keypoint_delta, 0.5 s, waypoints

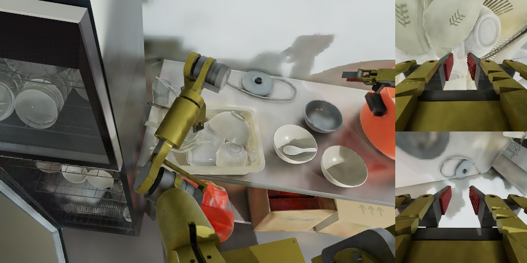R 634 677 746, -56 58 58, -81 -54 -24, 35. L 72 821 584, 10 98 16, -47 -9 88, 27. Camera 939, 9 82 56, 99 -10 0

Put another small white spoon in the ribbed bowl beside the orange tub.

R499499500503503501496498499 L502500501502500498498500506
